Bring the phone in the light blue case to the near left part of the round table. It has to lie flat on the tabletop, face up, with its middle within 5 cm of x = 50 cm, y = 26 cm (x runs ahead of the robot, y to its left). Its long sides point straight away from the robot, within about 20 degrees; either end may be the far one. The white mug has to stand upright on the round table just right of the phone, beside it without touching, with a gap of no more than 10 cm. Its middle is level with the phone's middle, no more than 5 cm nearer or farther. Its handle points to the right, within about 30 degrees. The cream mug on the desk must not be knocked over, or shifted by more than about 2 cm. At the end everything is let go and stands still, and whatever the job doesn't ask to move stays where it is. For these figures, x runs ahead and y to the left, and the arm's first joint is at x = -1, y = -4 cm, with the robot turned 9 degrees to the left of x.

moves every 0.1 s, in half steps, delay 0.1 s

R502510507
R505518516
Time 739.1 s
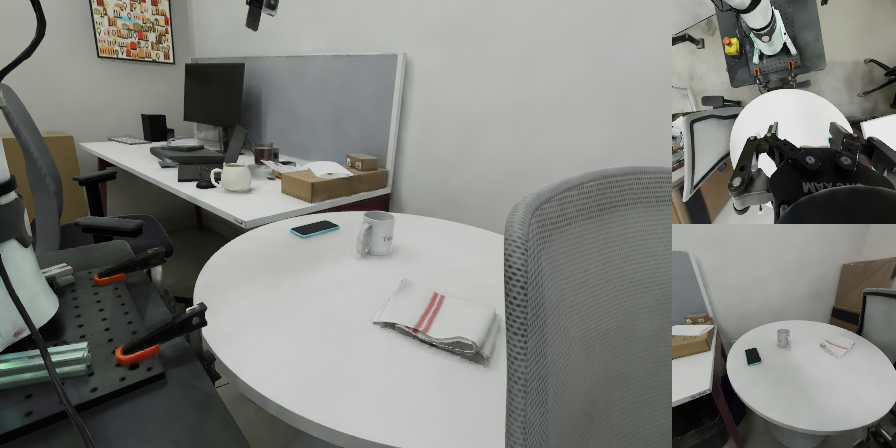C519 R465475422483595475452514587088e402399346

R512540535503498499500
R517558553505496497500
R514554550
R513562552503496497500
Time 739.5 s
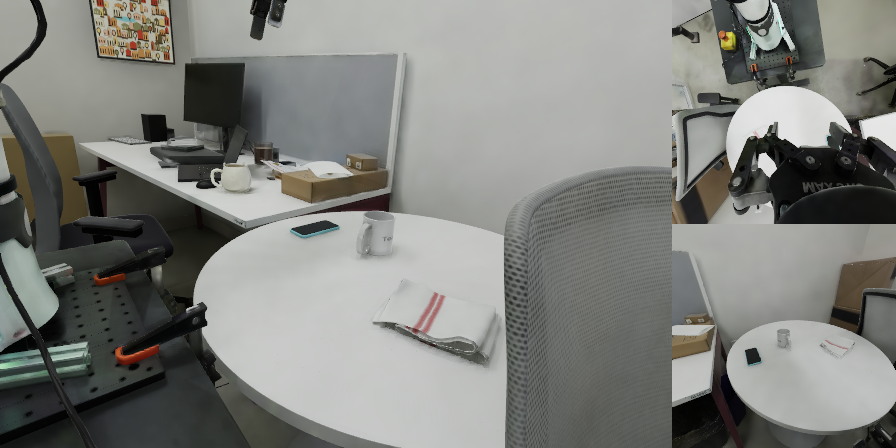C519 R466478425484596476451513586088e404400348

R516564555504498495500
R518570562504496495500
R515556547502498494500
R517558547502498494500
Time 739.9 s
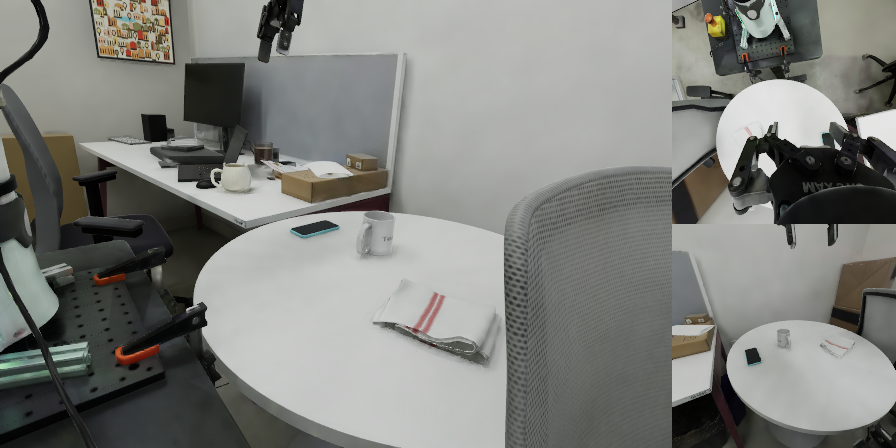C519 R468488433485596478449511585088e409400352

R521560553502498492500
R525564560504496493500
R520552548502496494500
R521554553502496494500
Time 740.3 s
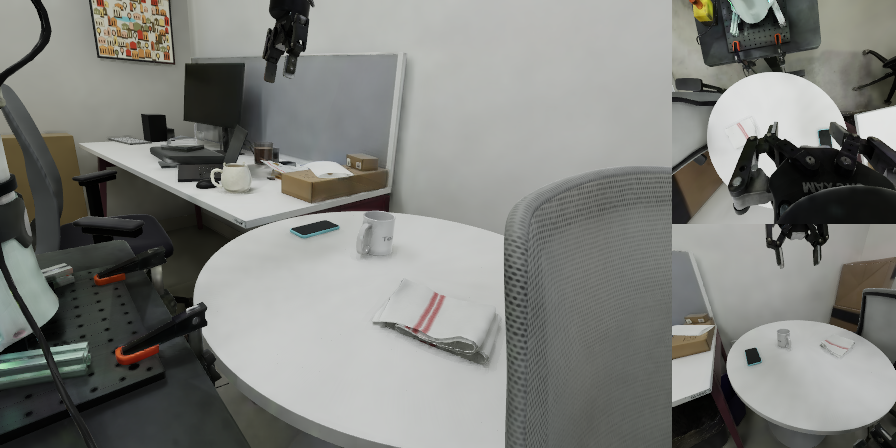C519 R470498441486597480447510584088e414402358

R524558556502498492500
R526564565504496493500
R521552553502498494500
R521556555502498494500
